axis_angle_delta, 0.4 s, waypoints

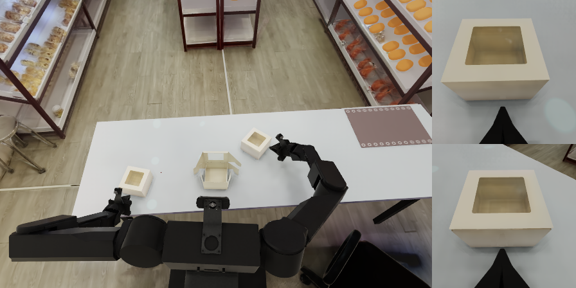R 592 -276 80, 49 67 -56, 81 -59 1, 0. L 291 433 70, 81 -14 -57, -16 -99 1, 0. Camera -176 -31 1240, 56 4 -83, 4 -100 -2

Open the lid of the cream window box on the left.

right position: 0.8 1.1 -0.6; rotation: 0.57 0.25 0.78 0.7
left position: 1.9 0.2 -0.1; rotation: 0.09 -1.00 0.02 1.8
